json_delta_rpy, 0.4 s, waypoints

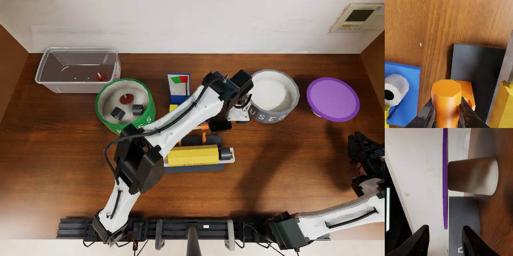R 310 -580 86, 96 26 0, 0 1 -100, 30. L 335 -79 134, 10 -4 -99, -98 -16 -9, 19. Camera 43 1 785, 39 1 -92, 1 -100 0

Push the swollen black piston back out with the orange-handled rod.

{"right": {"position": {"x": 0.1, "y": 0.0, "z": 0.1}, "rotation": {"roll": -0.1, "pitch": 0.0, "yaw": 0.0}}, "left": {"position": {"x": -15.7, "y": -24.1, "z": -21.0}, "rotation": {"roll": -0.8, "pitch": 2.2, "yaw": -5.5}, "grip": 0.07}}
